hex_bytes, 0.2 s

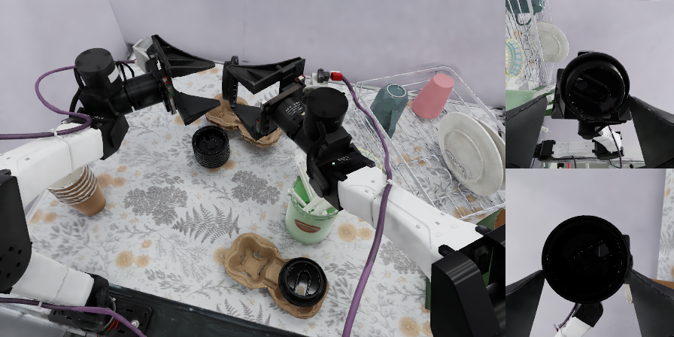R -27 450 443, -60 0 80, 0 100 0, 89. L -81 459 464, 90 1 44, -1 -100 4, 90. Camera 750, 0 85 52, 100 0 0

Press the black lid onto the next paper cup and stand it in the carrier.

8088107FE8008008001327E580083880C7FA7F8024
